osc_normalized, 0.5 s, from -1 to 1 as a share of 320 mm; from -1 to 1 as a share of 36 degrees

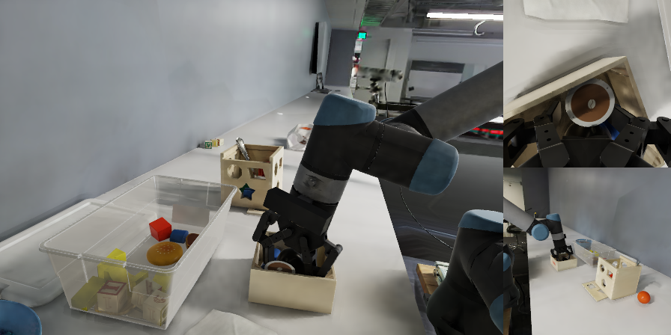R 349 133 32, 21 1 -98, 94 -28 19, 58. Camera 302 620 361, 23 -93 -29, -96 -26 7

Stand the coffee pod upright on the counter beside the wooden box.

[0.001, 0.001, 0.008, 0.000, 0.000, 0.000, 0.62]
